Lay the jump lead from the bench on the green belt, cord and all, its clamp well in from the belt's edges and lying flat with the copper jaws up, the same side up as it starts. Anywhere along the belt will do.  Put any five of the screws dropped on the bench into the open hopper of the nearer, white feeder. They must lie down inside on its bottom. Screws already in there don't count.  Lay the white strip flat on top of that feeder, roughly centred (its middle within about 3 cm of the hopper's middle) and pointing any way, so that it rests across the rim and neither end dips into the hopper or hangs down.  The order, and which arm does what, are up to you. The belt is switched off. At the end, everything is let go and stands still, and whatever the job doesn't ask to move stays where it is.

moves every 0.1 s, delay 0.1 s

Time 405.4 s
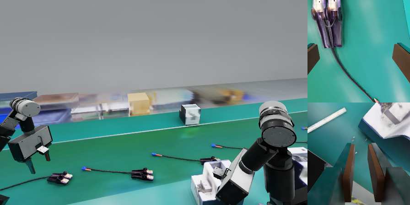C519 R550614340482595527566491574011e598619328 L368622384499600500483500401070e348604326 E500521

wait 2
R499510499498500498500e504505498
R498538496492500495500e513518491
R499568488486501492500e523532482
R503583479482502489500e527537477
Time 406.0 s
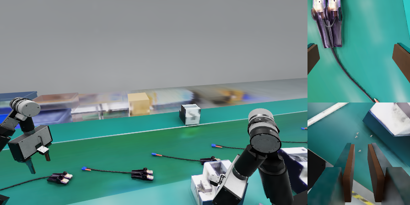C519 R549625338487597520566494575011e601624325 L368622384499600500483500401070e348604326 E500521

R506578476483502490500e525532477
R506552481489502494500e517521484
R504520491495501497500e507508493
R501503499
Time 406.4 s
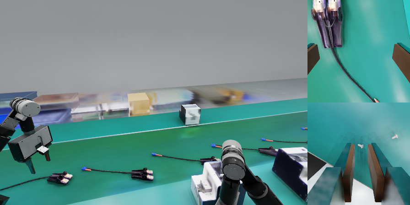C519 R551652330499600500567501574011e610635318 L368622384499600500483500401070e348604326 E500521

hold
hold
hold
R499503500
R499505500
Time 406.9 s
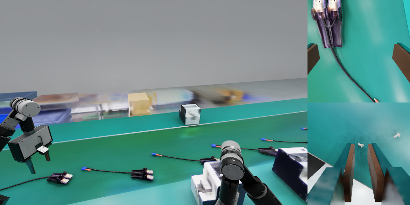C519 R551653330499600499568501574011e610635317 L368622384499600500483500401070e348604326 E500521

R500505500
R500505500
R500504500e496507494
R500503500e495507493
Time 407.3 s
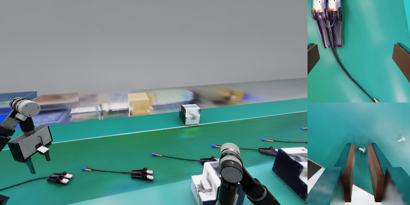C519 R551655330499600499567501574011e611636317 L368622384499600500483500401070e348604326 E500521

R499501499500500501488
R500500499500500500488
hold
hold
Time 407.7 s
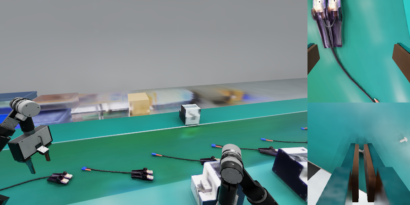C519 R550656330499600499567501574004e609638315 L368622384499600500483500401070e348604326 E500521

hold
R500492501501500501496
R500484502
R499467507504500502496
R498453511507500503496
R498450513507500503496
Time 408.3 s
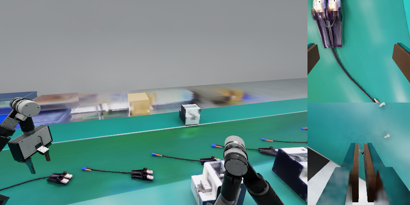C519 R550645332497600504568499574004e607633319 L368622384499600500483500401070e348604326 E500521

R498449513506500504496
R498451519507500504496
R498455525507500503496
R498462534506500503496
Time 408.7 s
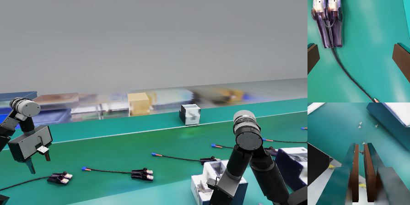C519 R550624340492599514568496573004e602620328 L368622384499600500483500401070e348604326 E500521

R497468541506500503496e487483507
R499479530504500502496
R498488516502500502496
R499494507
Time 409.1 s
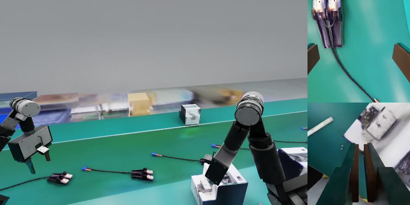C519 R549612354488597521568493573004e599612332 L368622384499600500483500401070e348604326 E500521

hold
hold
hold
R505500502499505500496
R511501504498509501496
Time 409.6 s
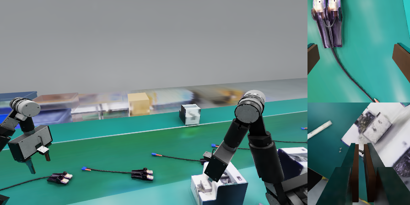C519 R549611355488597521569493572004e598612331 L368622384499600500483500401070e348604326 E500521

R512502505498510501496
R512502505498510501496
R512501504498510501496
R512501504498510500496
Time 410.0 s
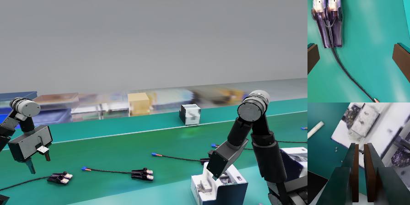C519 R554612357489597520579496561004e599613331 L368622384499600500483500401070e348604326 E500521

R512501505498510501496
R512501505498510501496e500504498
R512502504498510501496e500504498
R511502504498509501496
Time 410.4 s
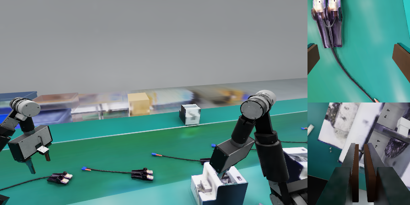C519 R560612359491598519588499547004e601614331 L368622384499600500483500401070e348604326 E500521

R512502504498510500496
R512502504498510501496
R510505504499506501496
R509508503499504500496
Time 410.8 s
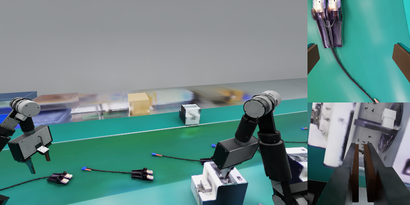C519 R565614361493598517594501535004e603615330 L368622384499600500483500401070e348604326 E500521

R506511502496502499496
R502512501495500498496
R501512500495500498496
R501513499494500498496
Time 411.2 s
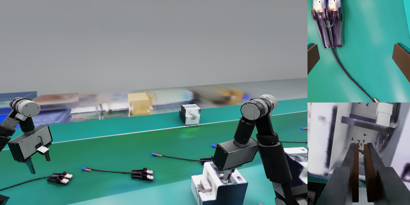C519 R567618361495599512595501532004e604617329 L368622384499600500483500401070e348604326 E500521

R500513499494500498496
R500513499495500498496
R500513500495500498496
R500513500495500498496
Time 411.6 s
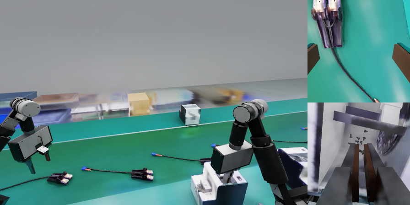C519 R567624361498600503595501532004e604619328 L368622384499600500483500401070e348604326 E500521

R500512500
R500512500
R501513500
R501513501
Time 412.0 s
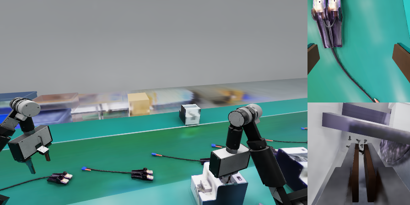C519 R567630361499600500595501532004e605621327 L368622384499600500483500401070e348604326 E500521

R501513501
R501513501
R500507500500500500514e497506495
R500501500500500500508e495503498
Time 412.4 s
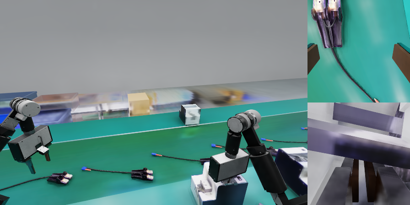C519 R567635362499600500595501532008e606625325 L368622384499600500483500401070e348604326 E500521

hold
hold
hold
hold
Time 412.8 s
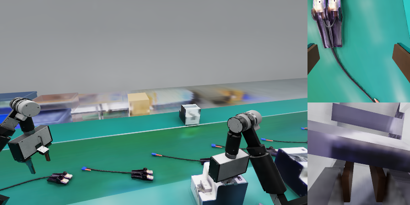C519 R567635362499600500595501532012e605625325 L368622384499600500483500401070e348604326 E500521

hold
R500494499
R500489498
R499476499502500501500
R499465499503500502500
R499463501509500503500
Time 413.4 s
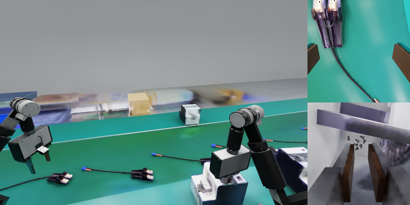C519 R567628361498600501595501532012e604622327 L368622384499600500483500401070e348604326 E500521

R499463502515500505500
R500474501510500504500
R500484501504500501500
R500492501
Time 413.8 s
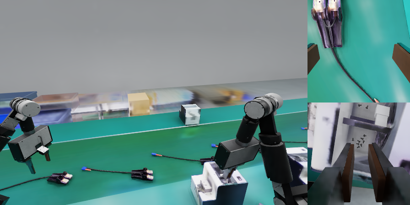C519 R567615361493599516595501533012e603616330 L368622384499600500483500401070e348604326 E500521

R500498500
hold
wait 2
R495499500e495500499
R483500500501500501500e481502497
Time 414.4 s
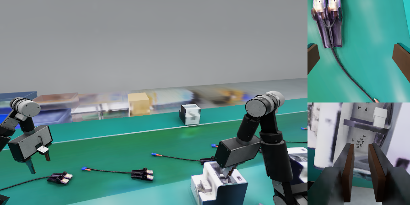C519 R567613361493598517595501533012e601615330 L368622384499600500483500401070e348604326 E500521

R470500500501500502500e466504493
R459500497501500502500e454504490
R454500494500499502500e448504485
R455500491499499503500e447502482
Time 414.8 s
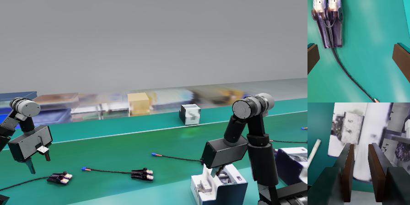C519 R553613361491598518595503532012e587616327 L368622384499600500483500401070e348604326 E500521

R459499488e453501481
R468499489e463500484
R481500493e478500489
R492500497e492500496
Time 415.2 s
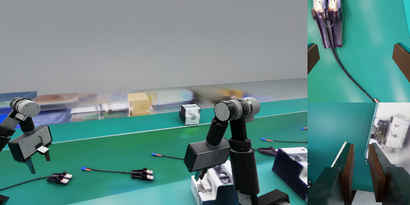C519 R538613357489598518595505532012e569617320 L368622384499600500483500401070e348604326 E500521

hold
hold
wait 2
Re501500500
R498502500e502501501
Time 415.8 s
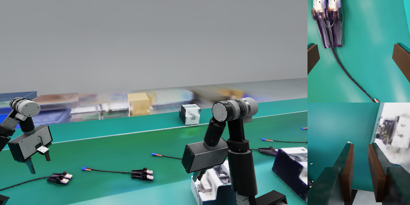C519 R537613357489598518594505533012e568617319 L368622384499600500483500401070e348604326 E500521

R496504500501502500500e504502501
R494505499501504500500e506503501
R492507499501505500500e508503502
R490510498501505500500e510505502
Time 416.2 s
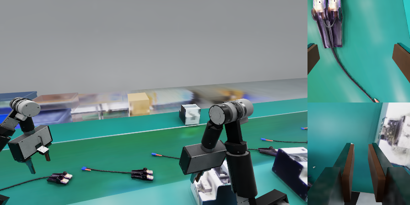C519 R534615356489598519596505529012e570618320 L368622384499600500483500401070e348604326 E500521

R489512496501506500500e511505502
R489515494501507500500e513506502
R489518492500507501500e514506502
R489521489498507501500e514506502
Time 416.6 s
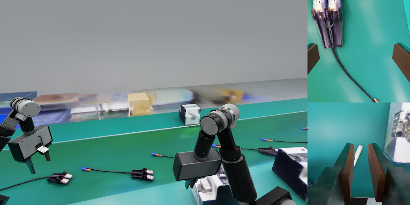C519 R529621354490597522598506519012e574620321 L368622384499600500483500401070e348604326 E500521

R491523487497507500500e514505503
R492525485496508500500e515505503
R494526483495509499500e515505502
R496527482495509499500e515505502
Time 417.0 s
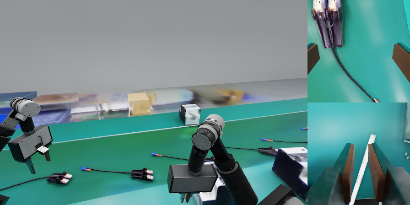C519 R525632348492598518600507506012e581623322 L368622384499600500483500401070e348604326 E500521

R498528480494509499500e515506501
R500527479493509498500e514505501
R501524481494508498500e513504501
R503522482494508498500e512504501
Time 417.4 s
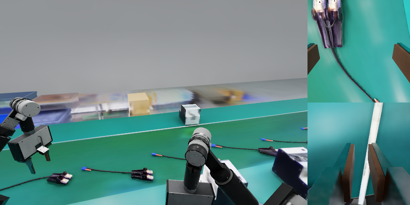C519 R523644339496599509599505491012e587625322 L368622384499600500483500401070e348604326 E500521

R504519483494507498500e511503501
R504515486496506498500e509502501
R503511490497504499500e506502500
R502506495498502499500e504501500
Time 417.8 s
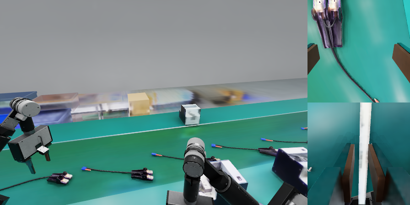C519 R525651332499600502598502481012e591626323 L368622384499600500483500401070e348604326 E500521

R501502498e501500500
hold
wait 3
R501501500500500500508
R501503500500500500508
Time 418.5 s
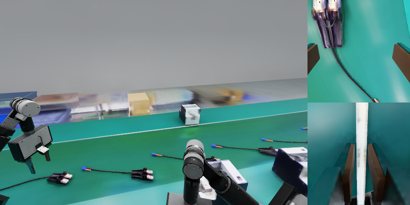C519 R525653331499600501598501480014e591627322 L368622384499600500483500401070e348604326 E500521

R500505499e496511491
R500505499e494513489
R499505499
R500504500
